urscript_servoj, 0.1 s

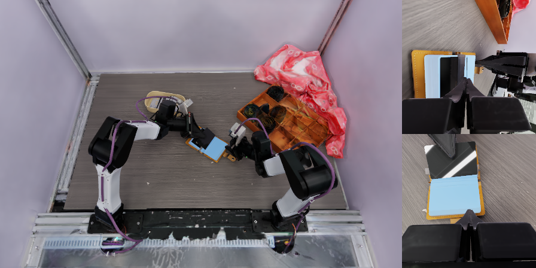R joints 16 93 20 45 -32 -15, 305 -129 27, 56 72 -40, 79 -62 -1, 0. L joints -26 120 65 17 47 -40, 352 -25 50, 16 -89 -42, -27 -45 85, 1. Camera -158 -29 966, 49 1 -87, -1 -100 -2
servoj([0.2868, 1.6248, 0.3479, 0.7873, -0.5610, -0.2666]) # right
rq_move(255) # right
servoj([-0.4616, 2.1013, 1.1393, 0.2948, 0.8143, -0.6955]) # left
rq_move(254) # left

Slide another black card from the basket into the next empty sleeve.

servoj([-0.4609, 2.0987, 1.1376, 0.2967, 0.8248, -0.6925]) # left
rq_move(255) # left
